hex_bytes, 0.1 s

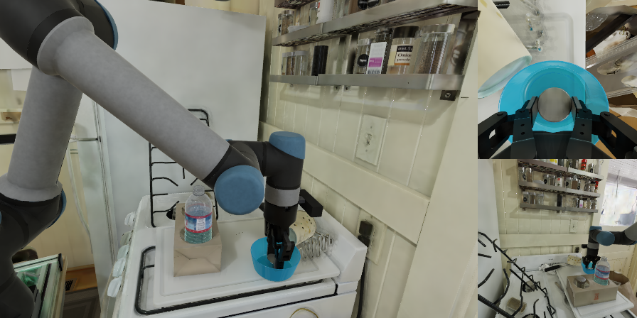R 109 412 519, 0 100 0, 21 0 -98, 41. Camera 513, 2 31 95, 100 -5 0

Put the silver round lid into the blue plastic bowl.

7FF80080D800800800EC2
